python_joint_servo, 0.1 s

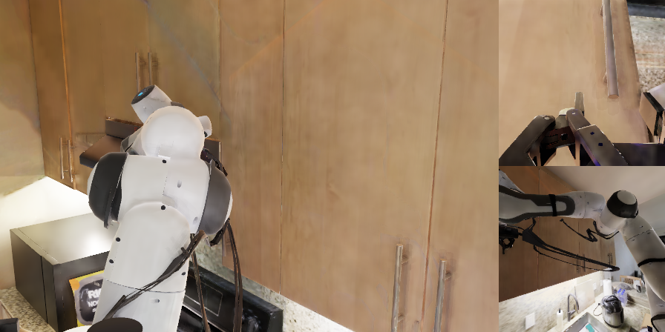R joints 15 20 44 -80 -51 116 65, 561 519 210, 66 5 -75, -9 100 -2, 56. Camera -229 -546 545, 63 75 -21, 76 -65 0
arm.servo_j([0.266, 0.346, 0.774, -1.398, -0.891, 2.032, 1.131])
arm.gripper.move(0.056)

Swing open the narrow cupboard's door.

arm.servo_j([0.269, 0.417, 0.753, -1.388, -0.941, 2.097, 1.153])
arm.gripper.move(0.036)
